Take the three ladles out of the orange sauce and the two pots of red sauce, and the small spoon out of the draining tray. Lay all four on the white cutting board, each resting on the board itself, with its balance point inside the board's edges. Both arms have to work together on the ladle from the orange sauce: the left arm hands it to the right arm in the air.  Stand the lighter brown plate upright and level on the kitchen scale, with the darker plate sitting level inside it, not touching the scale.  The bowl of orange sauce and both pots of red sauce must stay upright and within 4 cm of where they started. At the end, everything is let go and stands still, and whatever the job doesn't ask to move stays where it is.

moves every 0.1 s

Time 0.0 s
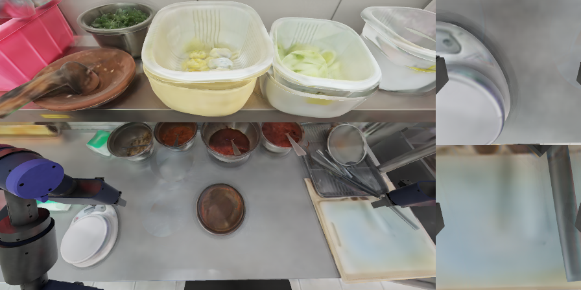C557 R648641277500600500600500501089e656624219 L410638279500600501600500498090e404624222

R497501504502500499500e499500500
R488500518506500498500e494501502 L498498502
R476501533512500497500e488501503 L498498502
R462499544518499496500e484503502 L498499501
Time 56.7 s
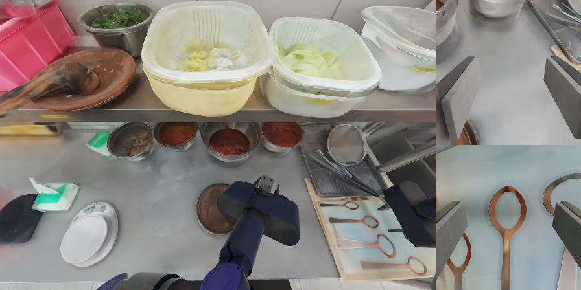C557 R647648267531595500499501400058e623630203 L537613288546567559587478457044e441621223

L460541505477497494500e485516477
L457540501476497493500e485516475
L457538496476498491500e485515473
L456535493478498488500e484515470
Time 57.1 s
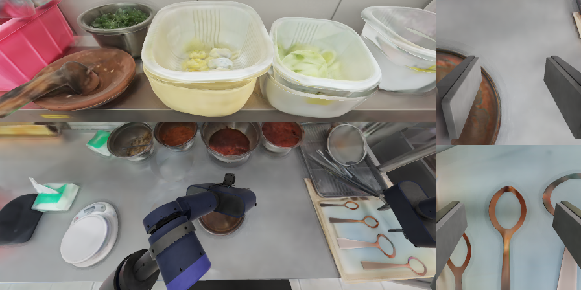C557 R647648266531595500499500400058e623630203 L521628288552577537585458469044e436626214

L456532488479498487500e484514468
L457527485481497486500e485512468
L457521486484496485500e486511467
L455517486486496484500e488509468
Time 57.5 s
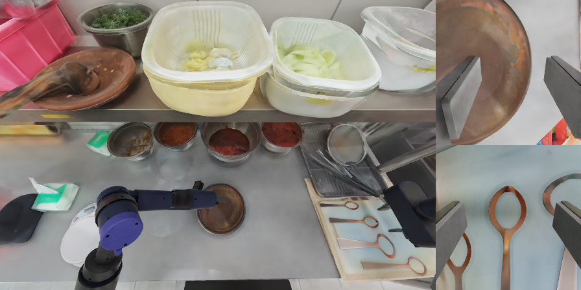C557 R647648266531595500499500400058e623630203 L500640281569570516572432490044e428632199

L456512486488495484500e489508469
L459507486490494485500e490506470
L462505487493495487500e492504473
L464503489496495488500e493503475
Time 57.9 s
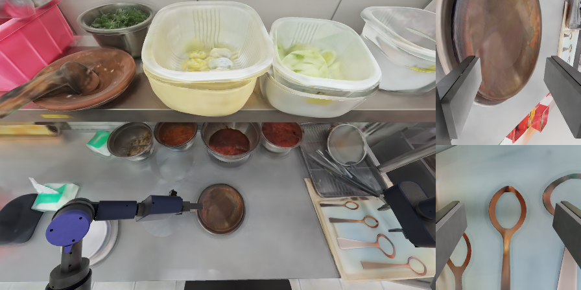C557 R647648267531595500499501400058e623630203 L483643276582556514556417505044e425635187

L468501491497494489500e494502478
L474500492498495492500e495501483
L481499494499497495500e497501489
L489500497499498497500e498500494
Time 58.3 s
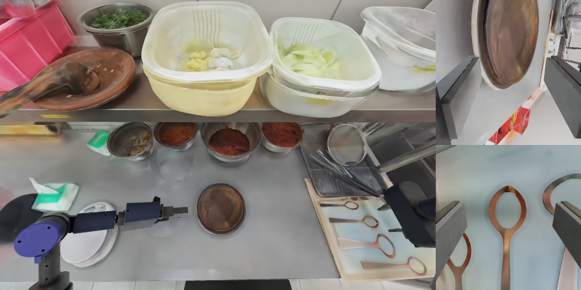C557 R647648267531595500499501400058e623630203 L473643273586548517546412510044e423635180

L497500499e499500498
hold
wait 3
L502505501
L505510502
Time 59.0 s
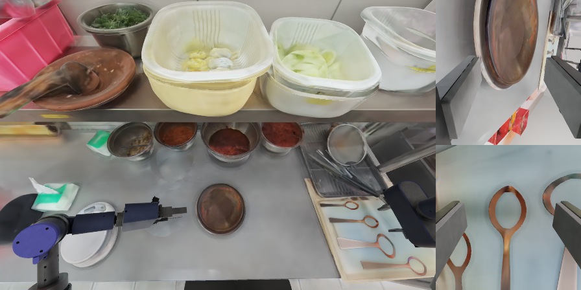C557 R647648267531595500499501400058e623630203 L473644273587547518546412510044e422635179

L506511502
L506511502e488500495
L506510502e485500495
L506511501
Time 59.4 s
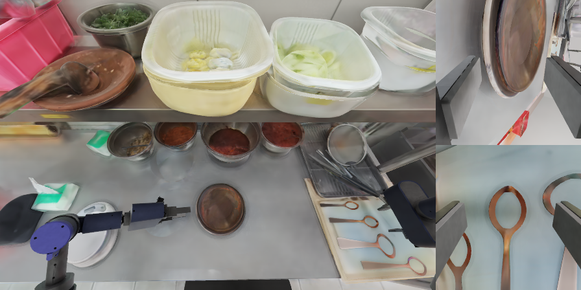C557 R647648267531595500499501400058e623630203 L475648274587547518545412510044e420635178

L506511502
L506511502
L507510502e491500497
L509509503e489499498
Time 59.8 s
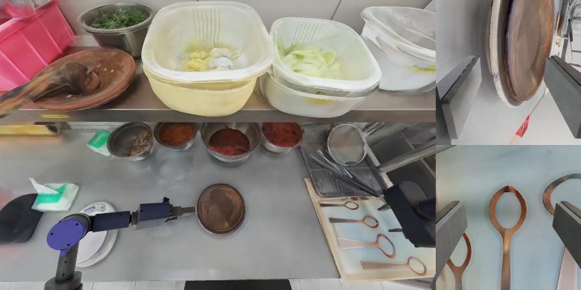C557 R647648267531595500499501400058e623630203 L478652275587546518545411510044e419635177

L509509502
L510507502
L511505502
L512503502e496500501
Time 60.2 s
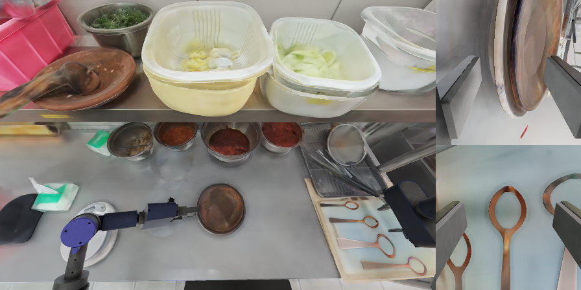C557 R647648267531595500499501400058e623630203 L483656276587547518545412510044e419635176

L512503503e492500501
L512503502
L511504502
L511503503
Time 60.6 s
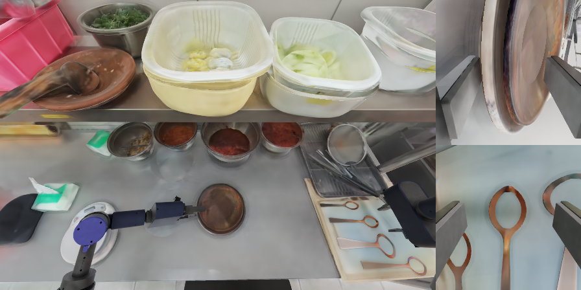C557 R647648267531595500499501400058e623630203 L487657277587547518546412510044e419635177

L508502502e494500502
L505501501e489499501
L503500500500501500460
L501500500500500500460
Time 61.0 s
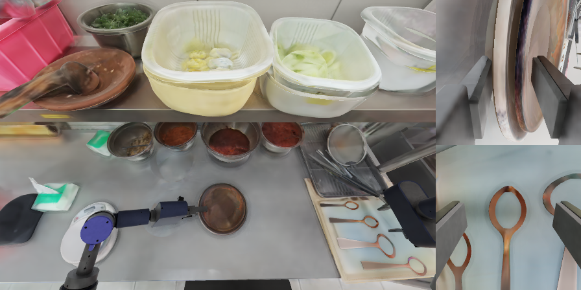C557 R647648267531595500499501400058e623630203 L490658277586547518546412511022e417635178

L500500499500500500475
L500500499500500500482
L500500500501500500482
L500499500500500500482
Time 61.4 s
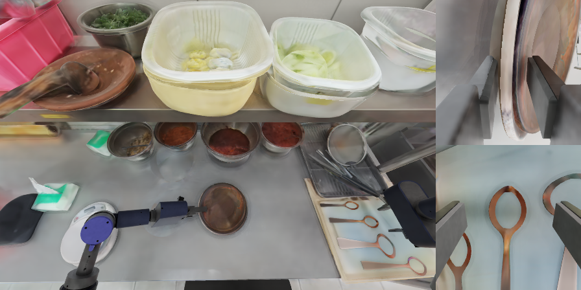C557 R647648267531595500499501400058e623630203 L490658277586547518546412511019e417635178

L500494500
L500488500
L499486500501500498490
L499486500501500497490
